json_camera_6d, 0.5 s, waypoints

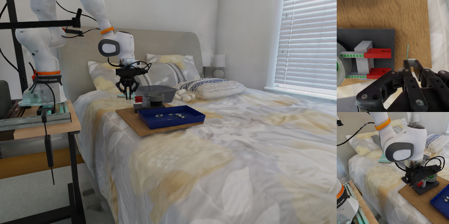R -225 -83 1235, -1 94 34, -98 6 -21, 15. Camera 344, 0 -97 -25
{"arm": {"position": [-0.225, -0.083, 1.235], "rotation": [0.220, 0.336, -0.916, -0.975, 0.064, -0.210], "gripper": 0.015}}

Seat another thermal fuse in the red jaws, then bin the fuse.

{"arm": {"position": [-0.213, -0.084, 1.238], "rotation": [0.213, 0.321, -0.923, -0.977, 0.066, -0.203], "gripper": 0.000}}
